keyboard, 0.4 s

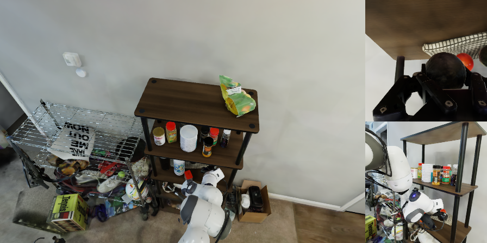R 204 1371 719, 19 66 72, -96 -2 27, 60. Camera 1469, 0 76 65, 100 0 0

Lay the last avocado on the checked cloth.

> d9 f8 w46 i3 l1 x1
